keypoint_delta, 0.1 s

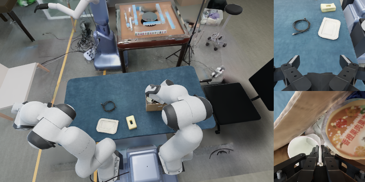R 122 1141 558, -29 96 4, 75 25 -61, 6. L -596 1037 387, 70 71 9, 13 0 -99, 85. Camera 1233, -2 86 50, 100 3 0

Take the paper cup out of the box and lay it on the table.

R500500500489496509511504491 L500500500501500496500500505
